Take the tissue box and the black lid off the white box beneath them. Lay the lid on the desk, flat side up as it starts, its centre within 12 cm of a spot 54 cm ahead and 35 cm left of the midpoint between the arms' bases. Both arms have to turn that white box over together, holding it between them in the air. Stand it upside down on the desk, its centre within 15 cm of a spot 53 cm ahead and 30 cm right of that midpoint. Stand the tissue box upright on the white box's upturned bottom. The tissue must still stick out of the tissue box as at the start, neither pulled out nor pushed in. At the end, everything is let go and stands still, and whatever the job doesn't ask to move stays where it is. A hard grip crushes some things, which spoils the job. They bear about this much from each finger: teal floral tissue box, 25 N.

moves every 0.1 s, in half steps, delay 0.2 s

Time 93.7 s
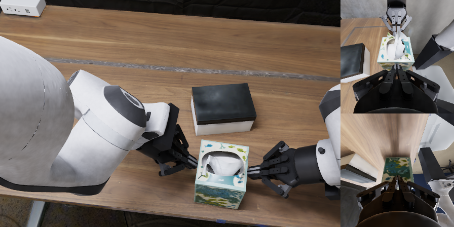C558 R546671315430569516479502402001e561535236 L514671320569571487480501402001e445538257

R514510500498500498519 L494510517498502500519
R522506499498500498519 L486508520498502500519
R541504493498500498537 L467506524498502500536
R559502487498500498528 L447504528498502500527
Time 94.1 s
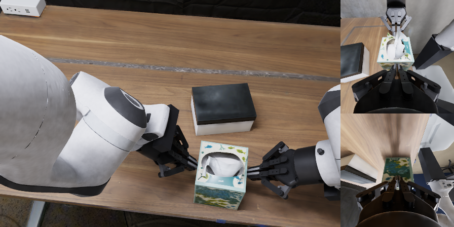C558 R547672316430570516479502402016e562535237 L514671320569571487480501402018e445538257

R561504505498502498519 L446504557498506500518
R559506523498506496511 L449504584498508502510
R553508538496508496500 L458506604498510502500
R548512549496508496500 L465514617498512504500
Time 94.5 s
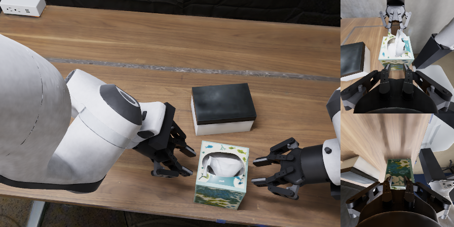C558 R551671317431570518477503403040e562536238 L511670323569571486478502402040e445539259

R547514555494512497500 L470522620495512507500
R547516555492514497500 L471528618493510507500
R547516559492516497500 L470528620493510507500
R547516561492516497500 L466530621493510507500
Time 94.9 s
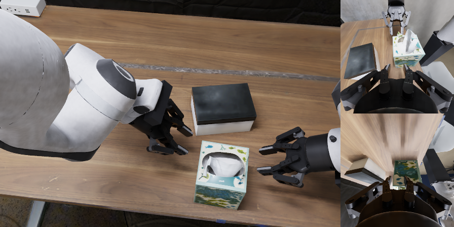C558 R555671326432570521474504403040e563537243 L510669339568571483472504404041e446543267

R545516559492516497500 L463528619493510509500
R545516561492518497500 L462528621493510509500
R545518561491518495500 L460528623493510509500
R545518561491518495500 L458528622493510509500
